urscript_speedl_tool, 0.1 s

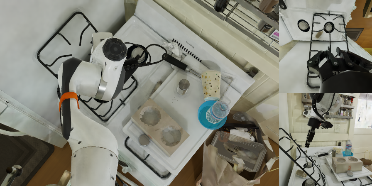R -163 1230 397, -28 95 15, -62 -6 -79, 33. Camera 1512, 0 97 24, 100 0 0

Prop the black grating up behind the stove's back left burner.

speedl(in_tool([0.000, -0.005, 0.004, 0.04, -0.01, -0.01]), a=5)
rq_move(160)
